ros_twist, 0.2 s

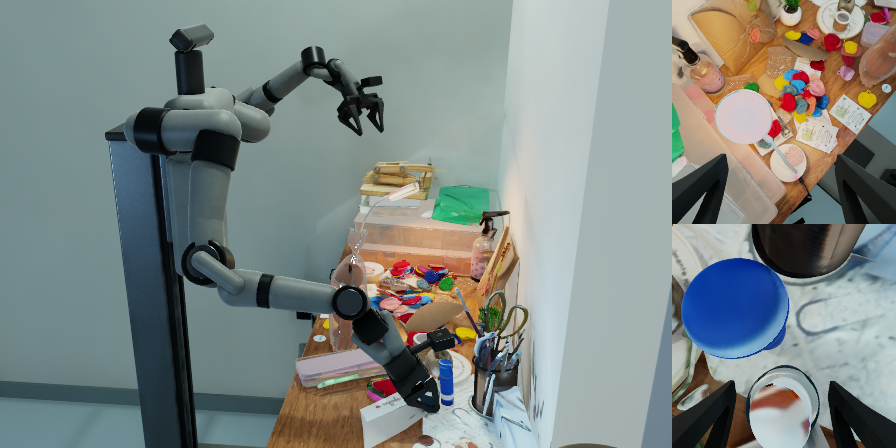R 520 -346 31, 55 20 -81, 33 -94 -1, 58. L 368 290 414, 44 -52 -73, -77 -64 0, 67. Camera 452 -1473 794, -9 93 -34, 100 10 0

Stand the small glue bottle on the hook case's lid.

right_twist: {linear: {x: 0.001, y: 0.000, z: -0.002}, angular: {x: 0.00, y: 0.00, z: 0.00}}
right_gripper: {position: 0.053}
left_twist: {linear: {x: 0.000, y: 0.000, z: 0.000}, angular: {x: 0.00, y: 0.00, z: 0.00}}
left_gripper: {position: 0.067}
